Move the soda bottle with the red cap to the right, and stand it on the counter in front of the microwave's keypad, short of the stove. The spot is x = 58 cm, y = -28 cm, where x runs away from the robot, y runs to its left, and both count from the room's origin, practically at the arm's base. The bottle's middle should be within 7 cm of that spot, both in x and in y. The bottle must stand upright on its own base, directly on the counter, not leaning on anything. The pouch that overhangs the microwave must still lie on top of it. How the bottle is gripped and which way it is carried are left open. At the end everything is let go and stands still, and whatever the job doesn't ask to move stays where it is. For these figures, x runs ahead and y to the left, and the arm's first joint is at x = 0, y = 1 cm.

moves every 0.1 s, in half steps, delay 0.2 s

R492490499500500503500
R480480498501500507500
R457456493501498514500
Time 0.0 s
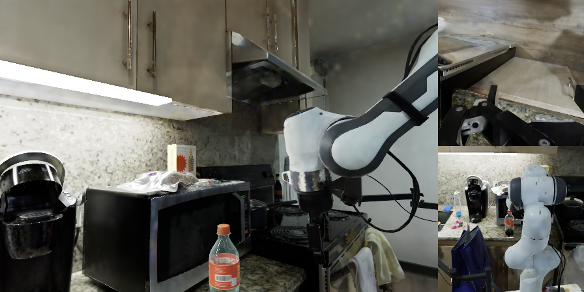C497 R562558403519596519450526417088e636446324

R436434490501498520500
R411410484501496527500
R395396481500494533500
R381392479500494536500
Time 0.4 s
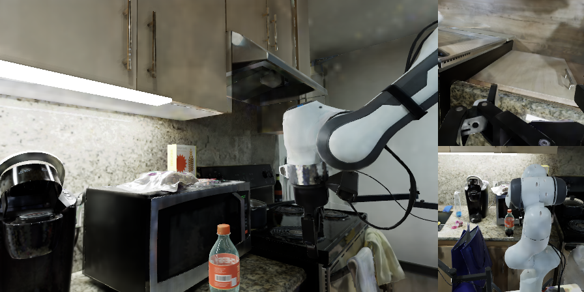C497 R554552403511597520448523418088e638446323

R376394478501492537500
R367404477500492536500
R363414478500492536500
R355430477500492536500
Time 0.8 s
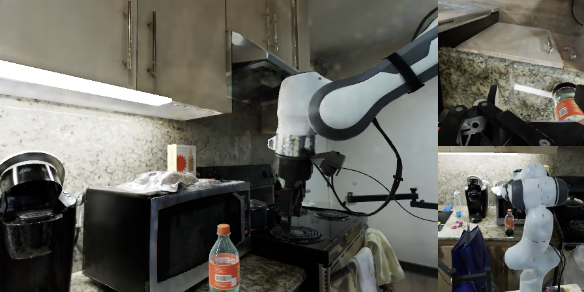C497 R539538400495598522447516417088e640446322

R349444479500494536500
R354470483499494531500
R360488488498496527500
R388504494498498520500
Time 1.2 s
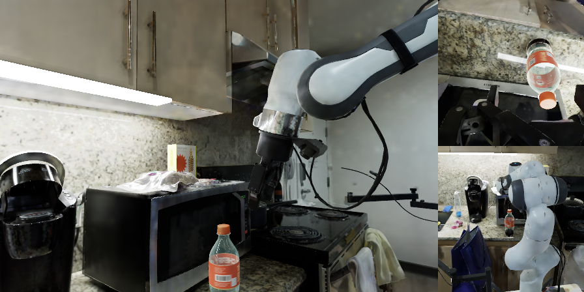C497 R519527396475594523449507414088e638446323

R410510499497500515500
R441506503497502510500
R462500504498502507500
R476494501497502505500
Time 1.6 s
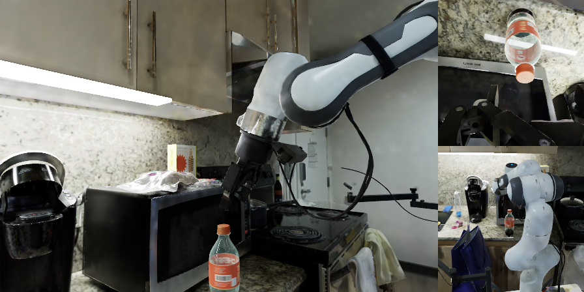C497 R504528395465591522450502413088e631446327

R482492499
R484492500
R484494500
R487496500
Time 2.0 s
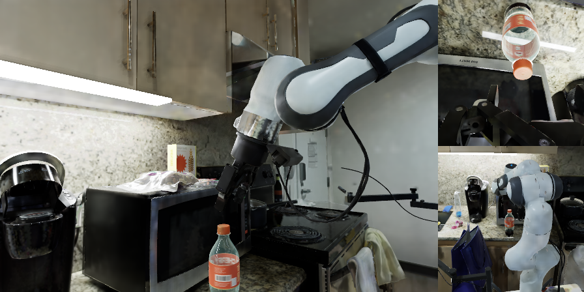C497 R503528395464591522450501413088e630446328

R490500500
R493502501
hold
hold
